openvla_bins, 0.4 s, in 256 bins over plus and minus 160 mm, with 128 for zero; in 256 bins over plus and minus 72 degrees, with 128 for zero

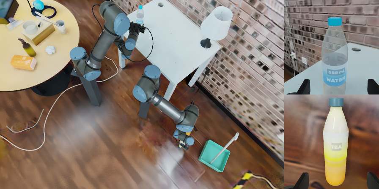R 467 466 2084, 9 15 98, -85 -50 15, 87. L -35 -599 1660, 19 -76 62, 98 22 -3, 88. Camera 2200, 6 -39 -92

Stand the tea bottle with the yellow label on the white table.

131 139 182 128 128 129 254 128 128 128 128 128 128 255
